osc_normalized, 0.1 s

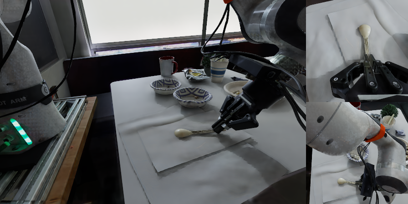R 504 -106 22, -63 14 -77, 22 98 0, 10. Camera 277 -408 287, 14 88 -46, 98 -18 -6

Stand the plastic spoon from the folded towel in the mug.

[0.000, 0.002, 0.051, 0.000, 0.000, 0.000, 1.00]
